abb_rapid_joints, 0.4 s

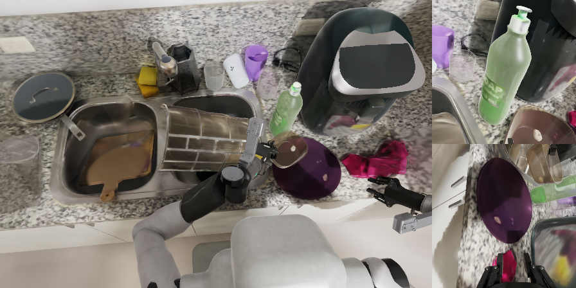R joints -82 43 81 -116 21 -42 58, 253 -396 290, 61 53 -59, 69 2 73, 30. L joints -37 19 54 -122 -87 40 58, 426 -104 292, 65 -59 -48, -54 -80 25, 3. Camera 37 116 1123, 44 -4 -90, -9 -100 0
T_ROB_R: MoveAbsJ [-81.6,42.6,80.9,-116.1,20.8,-42.4,58.3], vmax, fine, tool0;
T_ROB_R: g_MoveTo 29.6;
T_ROB_L: MoveAbsJ [-37.0,19.3,54.1,-121.7,-86.6,39.7,57.8], vmax, fine, tool0;
T_ROB_L: g_MoveTo 3.5;

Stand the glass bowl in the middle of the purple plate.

T_ROB_R: g_MoveTo 30.3;
T_ROB_L: MoveAbsJ [-34.8,9.6,63.9,-110.9,-74.1,35.8,50.1], vmax, fine, tool0;
T_ROB_L: g_MoveTo 0.0;
